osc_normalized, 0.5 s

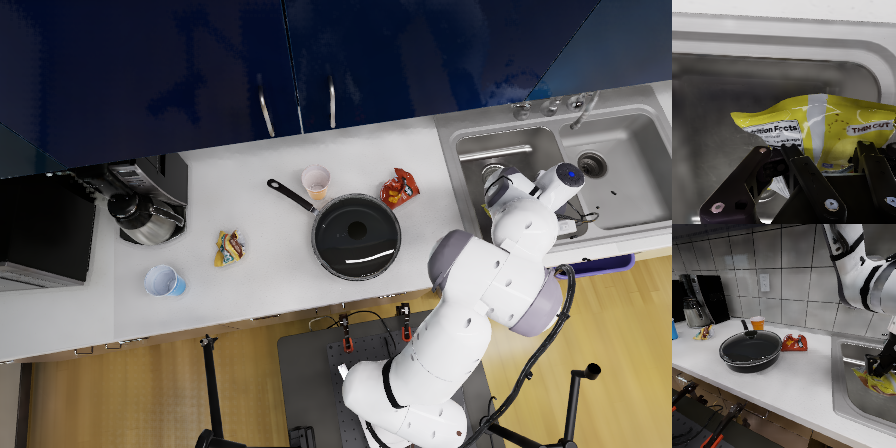R 406 -503 57, -2 -4 -100, -5 100 -4, 44. Camera 133 115 1221, 30 -6 -95, -18 -98 0

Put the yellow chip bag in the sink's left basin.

[-0.004, -0.066, -0.440, 0.002, 0.000, -0.004, 0.01]
